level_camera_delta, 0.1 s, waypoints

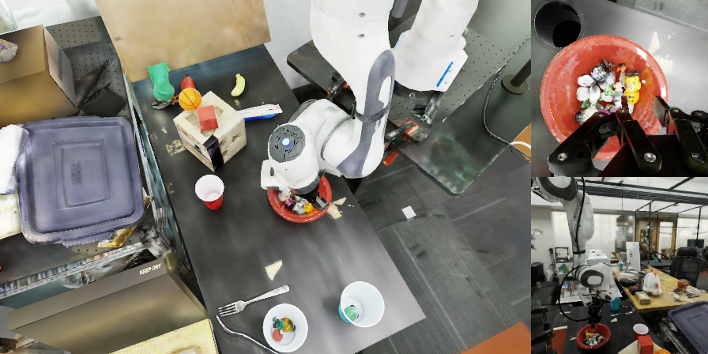R 119 864 386, 23 96 12, 63 -6 -77, 37. Camera 945, 0 89 46, 100 0 0

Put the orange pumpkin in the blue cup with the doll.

R499508501501501500499
